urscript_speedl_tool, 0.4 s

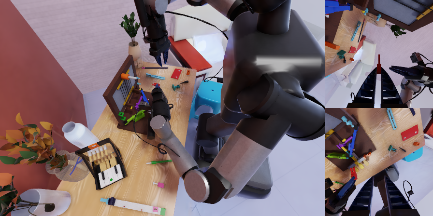R 2 479 627, 15 99 1, 71 -11 70, 26. L -26 553 527, -8 7 99, -39 -92 3, 10. Camera 796, -1 83 56, 100 1 0

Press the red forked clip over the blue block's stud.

speedl(in_tool([0.035, 0.043, -0.025, 0.00, 0.00, 0.00]), a=5) # right
rq_move(188) # right
speedl(in_tool([0.024, 0.019, 0.004, 0.03, 0.10, -0.17]), a=5) # left
rq_move(255) # left
